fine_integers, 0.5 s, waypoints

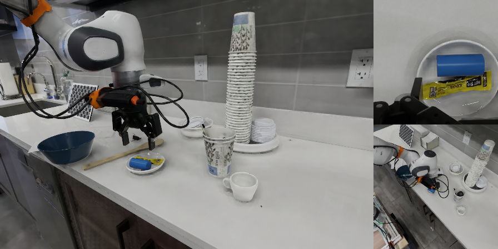R 489 -117 81, 0 1 -100, -21 98 1, 88. Camera 143 -568 332, 75 58 -33, 60 -80 -5
48910,-11731,8059,-3296,31209,89,8840

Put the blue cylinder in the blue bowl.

48788,-11467,2888,-3588,31226,29,7455
